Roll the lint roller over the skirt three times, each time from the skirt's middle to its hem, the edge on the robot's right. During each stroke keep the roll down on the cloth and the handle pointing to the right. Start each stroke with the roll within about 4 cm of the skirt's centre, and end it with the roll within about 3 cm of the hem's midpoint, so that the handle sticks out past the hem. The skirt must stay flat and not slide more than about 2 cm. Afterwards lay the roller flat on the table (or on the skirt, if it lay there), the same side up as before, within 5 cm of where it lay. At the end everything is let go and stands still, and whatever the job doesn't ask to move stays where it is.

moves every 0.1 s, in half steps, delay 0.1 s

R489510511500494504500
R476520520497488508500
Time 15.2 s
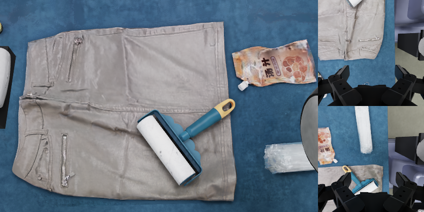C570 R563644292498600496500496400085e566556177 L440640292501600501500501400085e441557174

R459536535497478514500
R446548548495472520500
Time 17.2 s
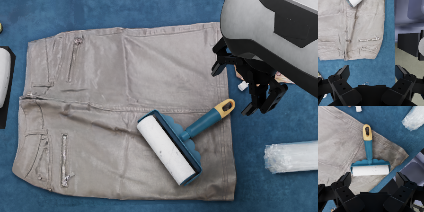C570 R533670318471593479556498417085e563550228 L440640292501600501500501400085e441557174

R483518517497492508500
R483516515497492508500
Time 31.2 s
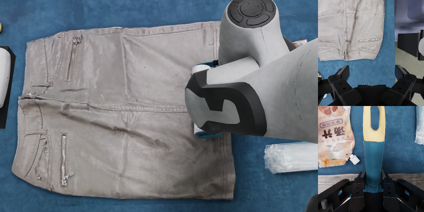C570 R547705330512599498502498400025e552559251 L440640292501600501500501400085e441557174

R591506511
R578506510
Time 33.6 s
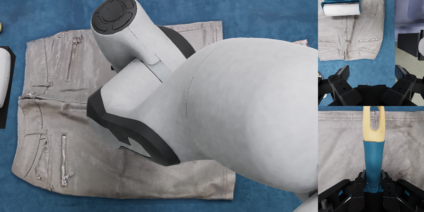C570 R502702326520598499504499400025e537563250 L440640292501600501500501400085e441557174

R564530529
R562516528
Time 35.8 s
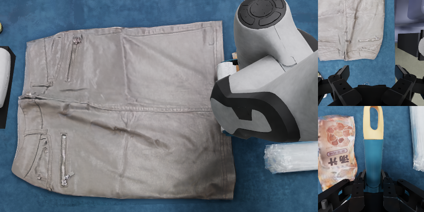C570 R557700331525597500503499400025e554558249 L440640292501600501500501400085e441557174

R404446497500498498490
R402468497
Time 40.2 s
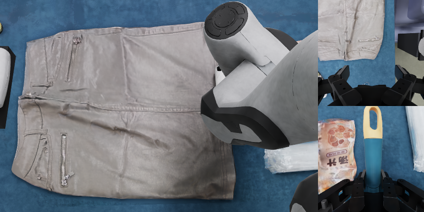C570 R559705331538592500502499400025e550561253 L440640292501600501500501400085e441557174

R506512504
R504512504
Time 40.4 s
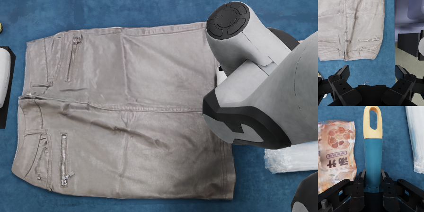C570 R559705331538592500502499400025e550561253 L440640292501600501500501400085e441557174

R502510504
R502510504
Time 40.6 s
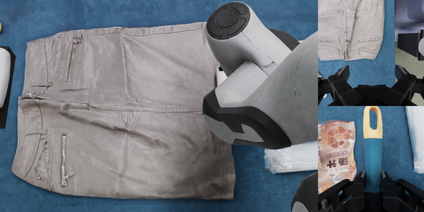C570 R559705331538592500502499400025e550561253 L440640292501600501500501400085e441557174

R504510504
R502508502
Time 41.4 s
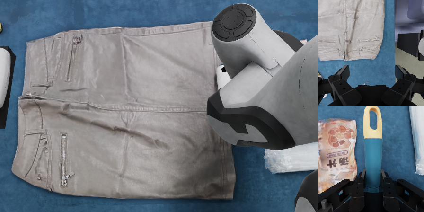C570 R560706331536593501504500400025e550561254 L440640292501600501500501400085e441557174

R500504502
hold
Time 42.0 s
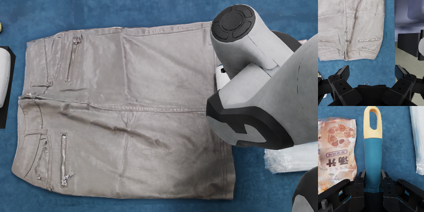C570 R560707331536593501505500400025e550561254 L440640292501600501500501400085e441557174

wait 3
R498480500500498500490
R496460500500494502490
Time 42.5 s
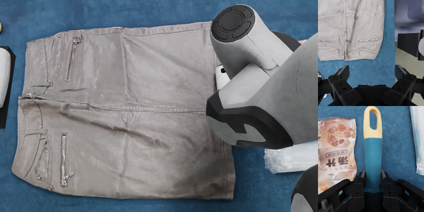C570 R560707331536593501505499400025e550561254 L440640292501600501500501400085e441557174

R482440493498488506490
R469422484497484508490
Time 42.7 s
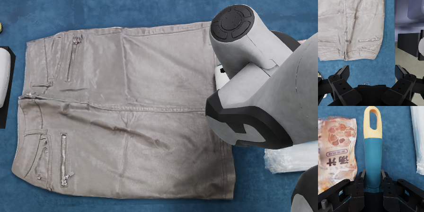C570 R559706331536593502507499400025e551561253 L440640292501600501500501400085e441557174

R456422471495476514490
R445432458493470520490
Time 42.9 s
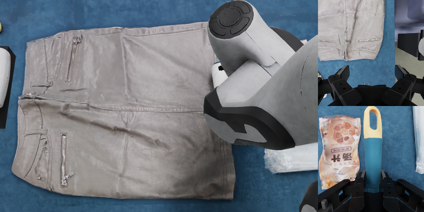C570 R556702332535594504513499401025e552559251 L440640292501600501500501400085e441557174

R436450443490468521490
R430466435490468523490
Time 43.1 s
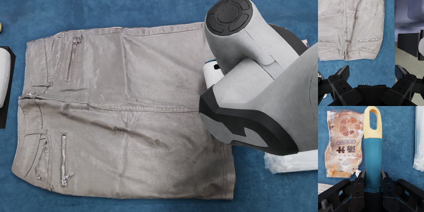C570 R551699331530595504521498402025e553557247 L440640292501600501500501400085e441557174

R427476433492470522490
R422480434494470524490
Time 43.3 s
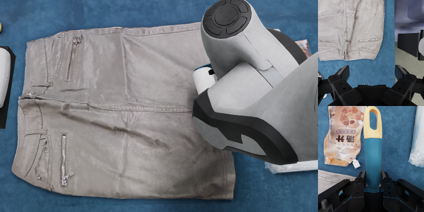C570 R546698327526596504529496404025e554556245 L440640292501600501500501400085e441557174

R420482438496470524490
R420482440496470524490
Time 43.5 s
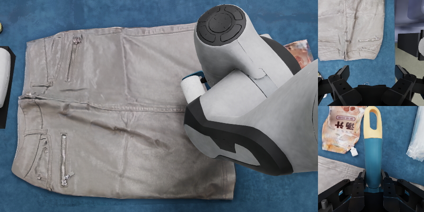C570 R540698323522598504536495407025e554555243 L440640292501600501500501400085e441557174

R422484442496468524490
R422486442496468524490
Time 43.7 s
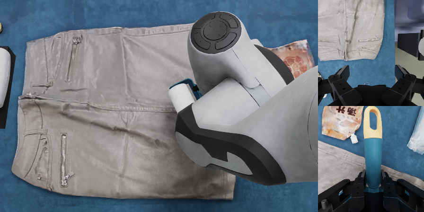C570 R534698320517598503543496410025e553554241 L440640292501600501500501400085e441557174

R428496447496468524490
R435506451496470522490
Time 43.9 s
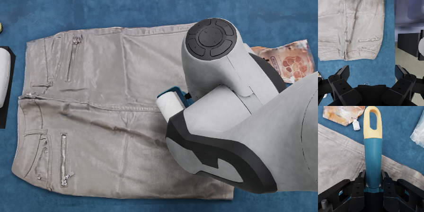C570 R528699317512599503551496414025e553554240 L440640292501600501500501400085e441557174

R451524460499480516490
R464534469501490510490
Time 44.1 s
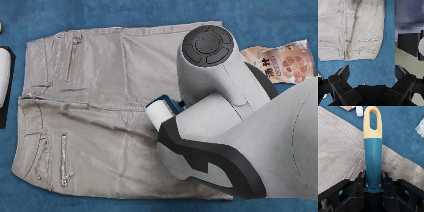C570 R523700314508600502557497418025e552554241 L440640292501600501500501400085e441557174

R474540476501496508490
R483532483502498506490
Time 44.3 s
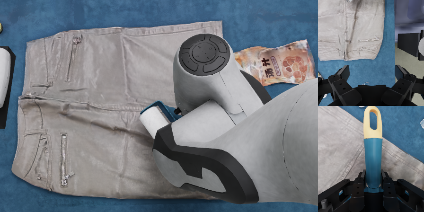C570 R522703312507600502558498419025e551555242 L440640292501600501500501400085e441557174

R489528489
R492522493
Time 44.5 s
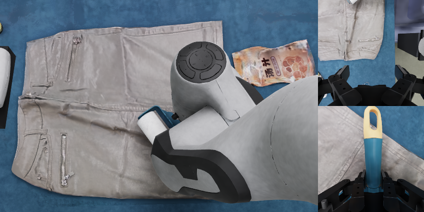C570 R521706311506600502559498419025e550556244 L440640292501600501500501400085e441557174

R492518495
R492516495
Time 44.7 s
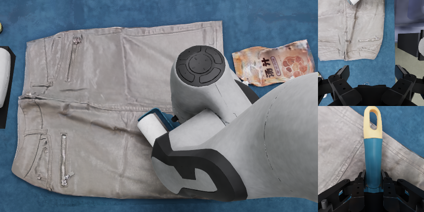C570 R521708311506600502559498419025e549557246 L440640292501600501500501400085e441557174

R492514497
R494514498
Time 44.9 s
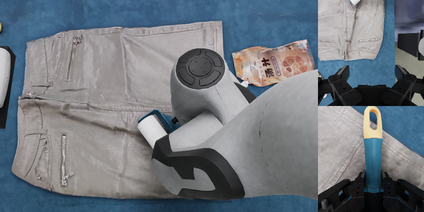C570 R521710311506600502559498419025e548558247 L440640292501600501500501400085e441557174

R492514499
R492512499
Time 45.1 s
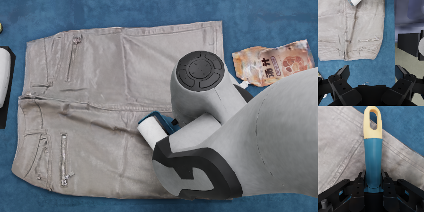C570 R521711311506600502559498419025e548558248 L440640292501600501500501400085e441557174

R494506502
R494500502
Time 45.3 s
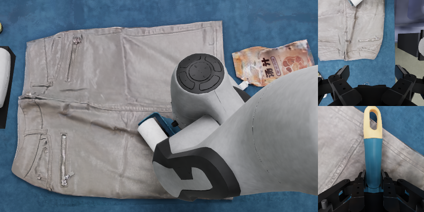C570 R521712311506600502559498419025e547559249 L440640292501600501500501400085e441557174

R494496502
R494496502
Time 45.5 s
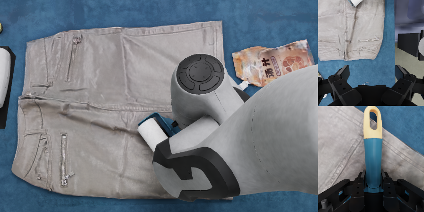C570 R521712311506600502559498419025e547559249 L440640292501600501500501400085e441557174

R494496502
R494496502
R494496502
R494498502
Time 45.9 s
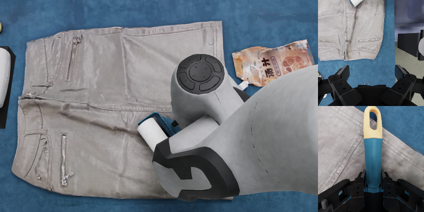C570 R520712311505600502558499419025e547559249 L440640292501600501500501400085e441557174

hold
R504498498
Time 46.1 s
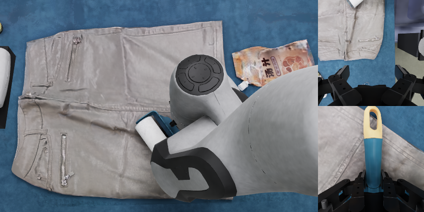C570 R519712311504600503558500419025e546559249 L440640292501600501500501400085e441557174

R506498498
R508498499
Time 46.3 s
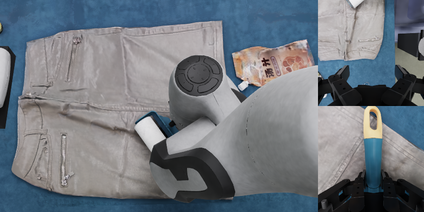C570 R519712311504600503558500419025e546559249 L440640292501600501500501400085e441557174

R504498496
R502498496
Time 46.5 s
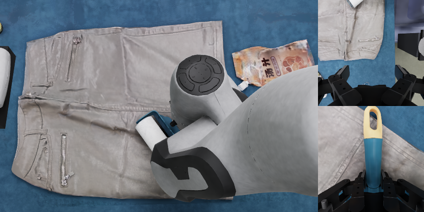C570 R520712311504600503558500419025e546559249 L440640292501600501500501400085e441557174

R502498496
R500498496
R500498496
R500498496
R500498496
R500498496
R500498496
R500498498
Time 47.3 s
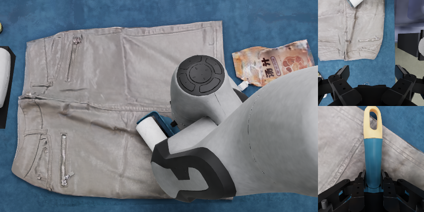C570 R520712311504600503558500419025e546559248 L440640292501600501500501400085e441557174

hold
hold
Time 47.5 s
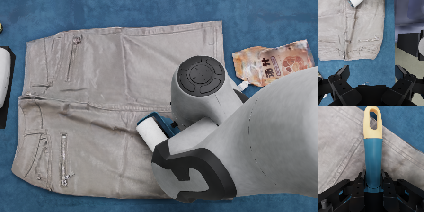C570 R520712311504600503558500419025e547559248 L440640292501600501500501400085e441557174

hold
hold
R498498502500500500535
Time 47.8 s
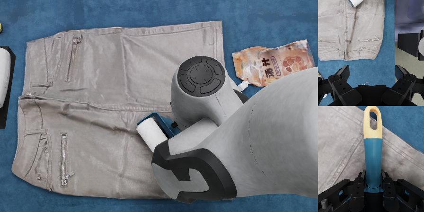C570 R520712311504600503558500419025e547559248 L440640292501600501500501400085e441557174

R500498502500500500535
R500498502500500500535
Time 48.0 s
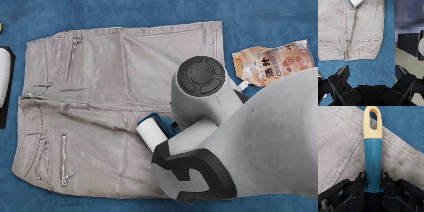C570 R520712311504600503558500419033e547559248 L440640292501600501500501400085e441557174

R500500500500500500526
R502502498498500500518
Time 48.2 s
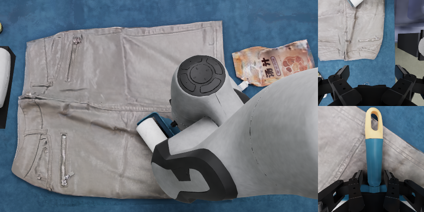C570 R520711311504600504558501419051e547559248 L440640292501600501500501400085e441557174

R502504498498500500509
R502504498
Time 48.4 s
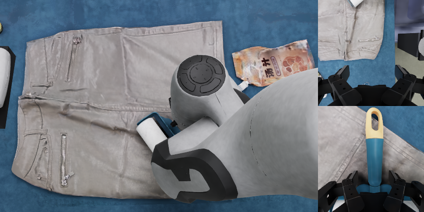C570 R520711311504600504559501419060e547559248 L440640292501600501500501400085e441557174

R502504498
R504504500
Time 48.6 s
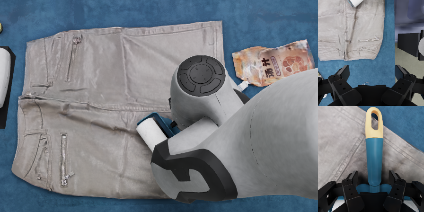C570 R520712311504600503559500419060e547559248 L440640292501600501500501400085e441557174

R502504500
hold
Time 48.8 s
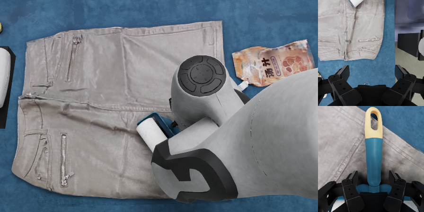C570 R520712311504600503558500419060e547559248 L440640292501600501500501400085e441557174

hold
hold
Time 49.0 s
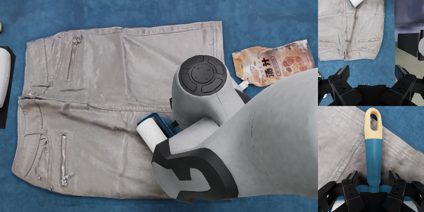C570 R520712311504600503558500419060e547558248 L440640292501600501500501400085e441557174

R500482500
R500460500
R500430502
R500404504
